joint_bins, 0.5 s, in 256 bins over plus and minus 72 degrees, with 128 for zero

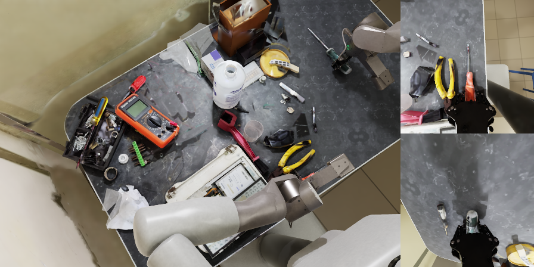R joints 97 58 -129 -76 -63 -55 26, 449 -458 19, 11 -20 -97, -4 98 -21, 31. L joints -80 11 115 -116 -94 43 27, 194 -108 23, 1 -40 -91, -100 0 -1, 25. Camera 261 194 985, 23 -13 -97, -53 -85 -1

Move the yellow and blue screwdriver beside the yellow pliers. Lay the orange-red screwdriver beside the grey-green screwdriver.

128 128 128 128 127 128 127 165 128 128 127 128 128 129 128 155
